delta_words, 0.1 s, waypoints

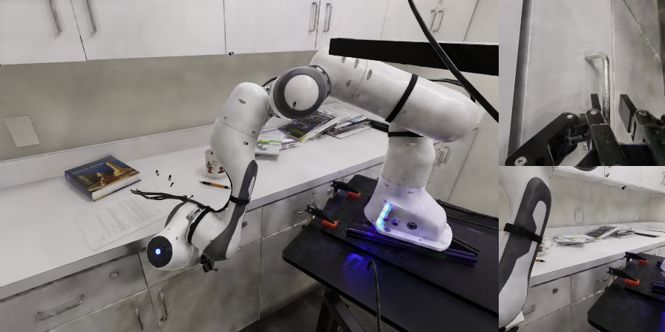R -136 678 657, 20 69 69, 41 58 -70, 26. Camera 555, 0 47 88, 100 0 0

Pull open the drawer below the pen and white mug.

R left 3 down 9 away 4 ccw 1 tipleft 1 open 1
